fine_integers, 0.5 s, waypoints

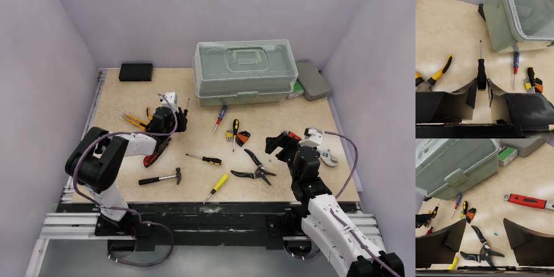R 279 -264 115, 95 1 -31, -13 -89 -43, 92. L 418 120 61, 85 -27 -45, -15 -95 29, 27. Camera -109 12 864, 48 0 -88, 0 -100 0
27887,-26433,11495,-22789,5389,-16414,9240,41809,11961,6073,24251,273,14292,2724

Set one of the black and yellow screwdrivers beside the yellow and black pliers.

27899,-26432,11527,-22780,5386,-16426,9240,43513,15233,3070,24349,1256,14650,0
